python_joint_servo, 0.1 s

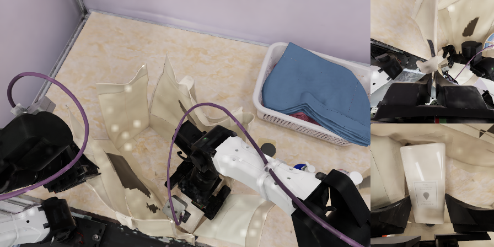R joints 56 111 77 -61 -19 -103, 174 -9 43, -33 13 -94, 38 93 0, 86. L joints -47 45 72 -86 -15 -83, 110 203 262, 51 -18 -84, 51 -73 46, 6. Camera -11 -4 801, 44 9 -89, 24 -97 2
right.servo_j([0.973, 1.934, 1.352, -1.061, -0.330, -1.800])
right.gripper.move(0.086)
left.servo_j([-0.815, 0.791, 1.252, -1.506, -0.261, -1.443])
left.gripper.move(0.006)

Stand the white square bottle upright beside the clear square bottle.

right.servo_j([0.975, 1.937, 1.355, -1.074, -0.328, -1.793])
right.gripper.move(0.087)
left.servo_j([-0.815, 0.790, 1.252, -1.506, -0.263, -1.442])
left.gripper.move(0.000)
